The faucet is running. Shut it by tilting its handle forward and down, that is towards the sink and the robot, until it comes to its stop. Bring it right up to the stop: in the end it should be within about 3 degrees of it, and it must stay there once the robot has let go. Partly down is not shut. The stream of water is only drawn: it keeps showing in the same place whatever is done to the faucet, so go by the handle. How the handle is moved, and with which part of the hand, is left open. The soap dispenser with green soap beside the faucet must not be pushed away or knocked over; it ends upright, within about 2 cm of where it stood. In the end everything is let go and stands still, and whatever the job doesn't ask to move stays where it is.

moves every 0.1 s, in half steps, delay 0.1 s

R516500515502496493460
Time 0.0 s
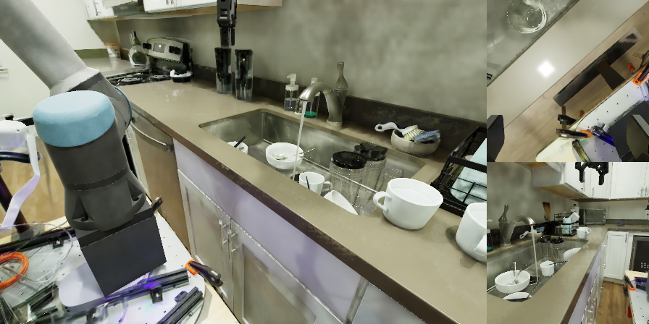C530 R490510404500600501494501400085

R533502527503490487460
R567502556508480475460
R595504580512470464490
R624506604513462454460
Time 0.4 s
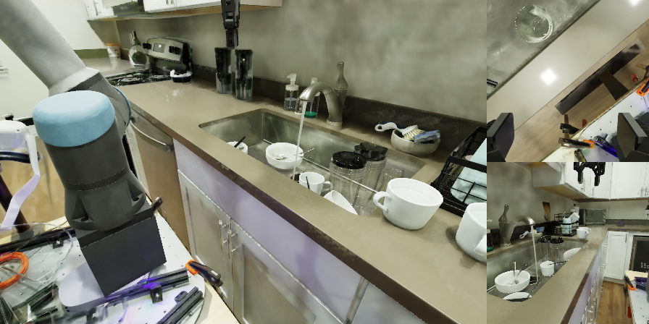C530 R494510407505600502498503400065

R644508619516456447460
R655508631519452442460
R661508638518450440460
R664508641520448438466
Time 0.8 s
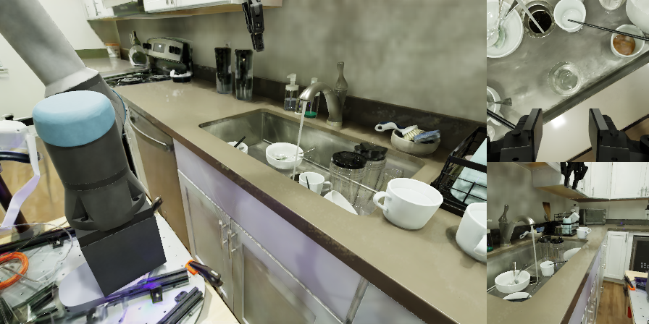C530 R511510420525596512516508402027

R664508641519448436480
R664508641519448436493
R664508641519448436495
R654508634518452440500
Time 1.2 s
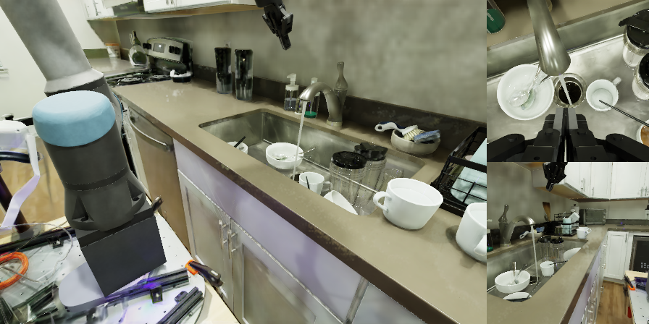C530 R532510437545585527539508408001

R643508624517454444500
R615506602513462454500
R592506581510470465499
R560506553506480476499
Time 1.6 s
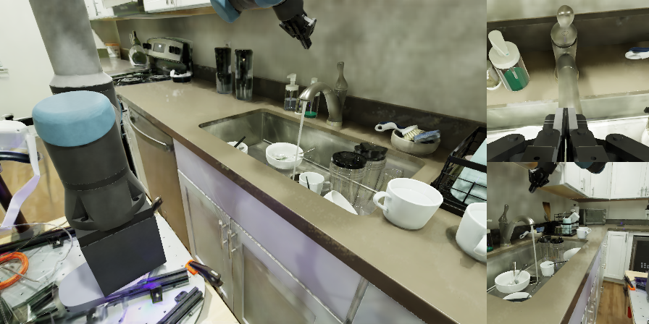C530 R549510452557570543557503418001

R537506532503488487499
R520504516502494493499
R510504508
R505504503
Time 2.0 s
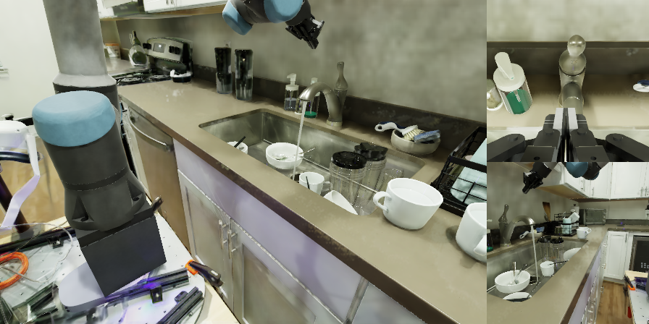C530 R555511457560565548562500422001

R502504501
hold
hold
hold
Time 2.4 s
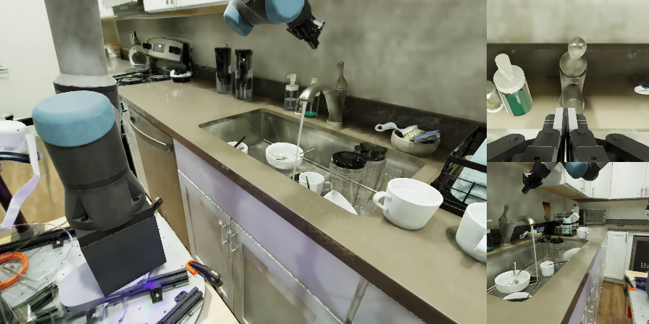C530 R555511458560564548563500422001

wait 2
R526506514
R551510531
R592518556
R621524576
R641530589
R652534599
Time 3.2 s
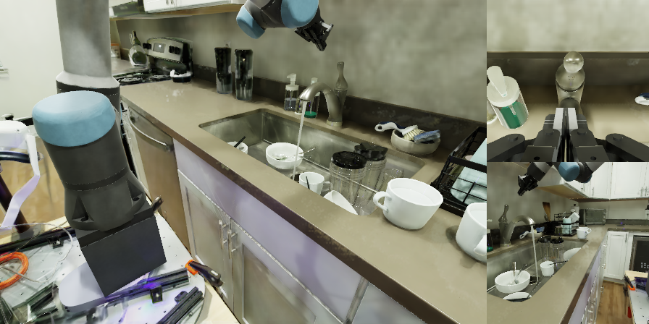C530 R565513463560564548563500422001

R640534596
R627536591
R603536578
R584538568
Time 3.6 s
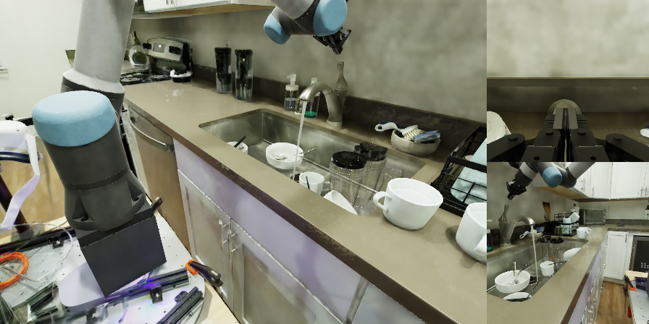C530 R582517474560564548563500422001

R562542551
R544546539
R519546520
R501544506
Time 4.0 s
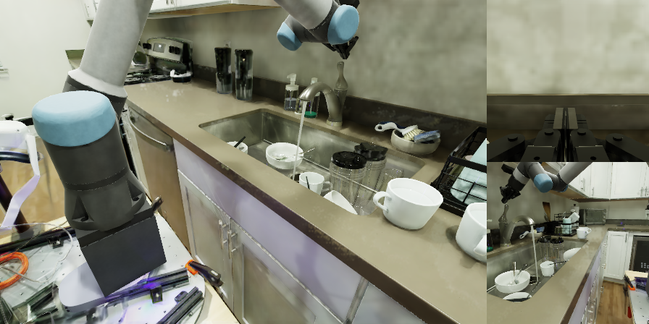C530 R591521481559564548563500422001

R486538491
R475534483
R472530480
R474526479
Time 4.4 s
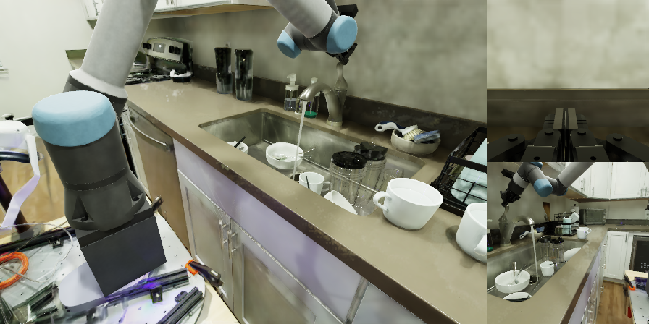C530 R590526481560564548563500422001

R477520483
R480516486
R485510489
R487506491
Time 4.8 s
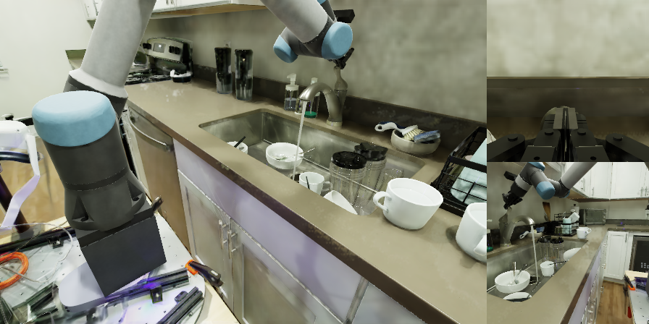C530 R588529479560564548563500422001

R490504494
R493500496
R495498497
R496498499
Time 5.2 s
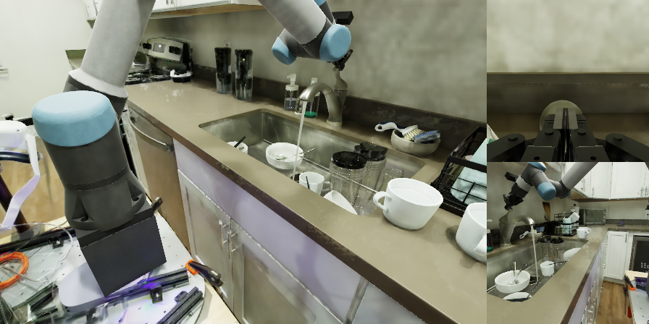C530 R587530478559564548563500422001

R498496499
R498496499
R498496499
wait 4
R502488500
R502474501
R487454491500502500540
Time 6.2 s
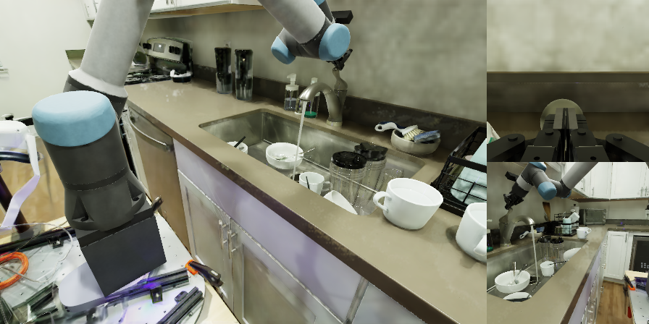C530 R586529477559564548563500422001

R474434479500502500540
R446424457500502500540
R423422436500500500540
R398430420500500500540
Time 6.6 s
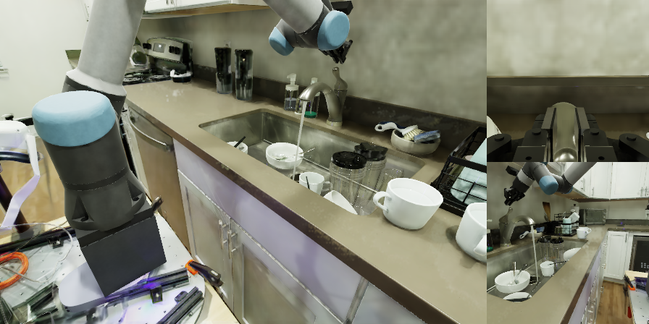C530 R583522475560564548562500422021

R383438407500500500540
R383450407500500500540
R388462412500500500540
R411474429500500500533
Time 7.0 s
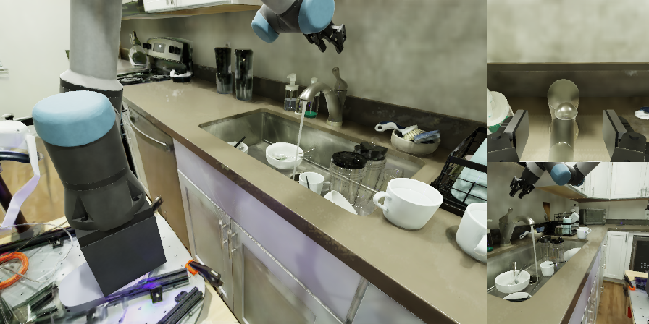C530 R570514465560564548562500422059

R431482445500500500519
R455490466498500500506
R472496480
R485498489
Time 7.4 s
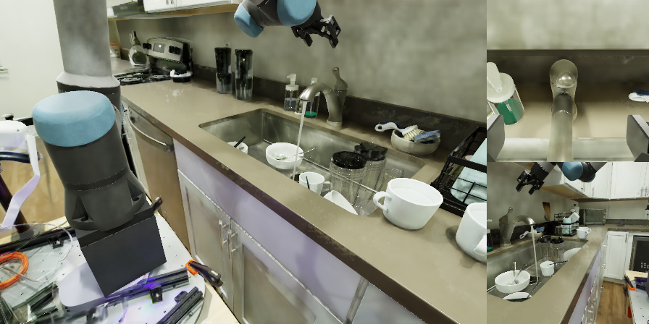C530 R561511458560564548562500422085

R493500496
hold
hold
hold
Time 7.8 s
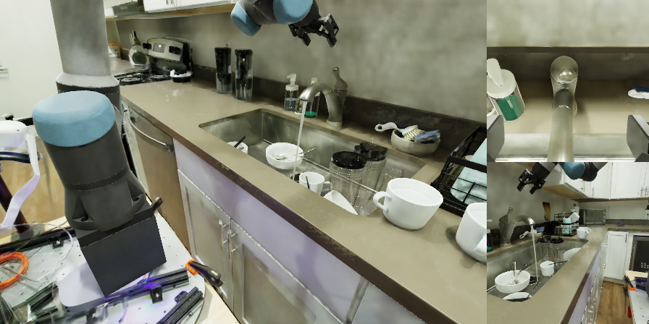C530 R560511457560564548562500422085

hold
hold
hold
hold
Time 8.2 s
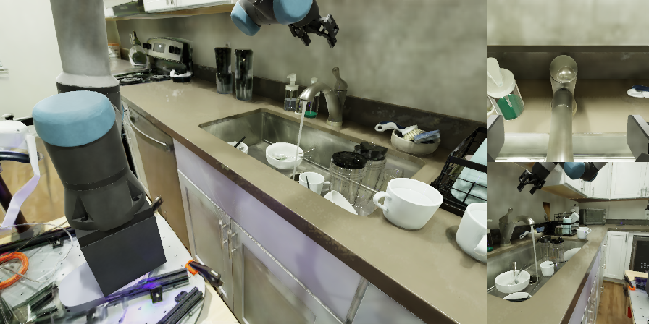C530 R560511457560565547562500422085

hold
hold
hold
hold
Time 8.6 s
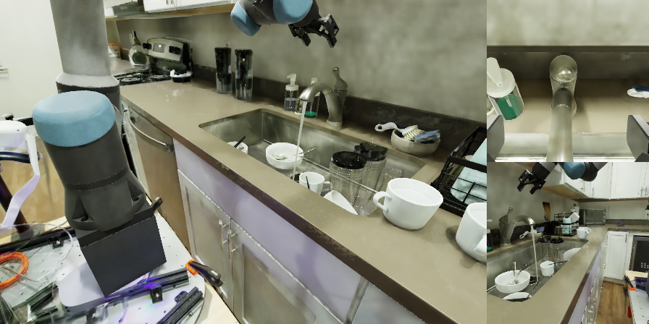C530 R560511457560565547562500422085

hold
hold
hold
hold
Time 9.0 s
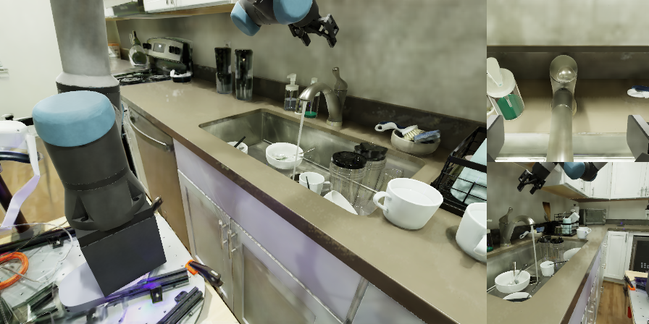C530 R560511457560565547562500422085

done
